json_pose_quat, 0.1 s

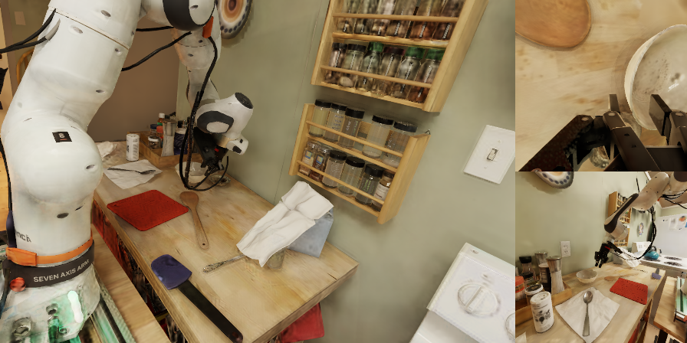R 523 280 91, 2 47 -88, 8 88 47, 35. Camera -83 -518 522, 69 62 -37, 71 -68 19
{"arm": {"position": [0.523, 0.280, 0.091], "rotation": [0.001, 0.043, 0.969, 0.243], "gripper": 0.035}}

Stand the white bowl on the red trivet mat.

{"arm": {"position": [0.525, 0.304, 0.049], "rotation": [0.006, 0.043, 0.969, 0.243], "gripper": 0.036}}
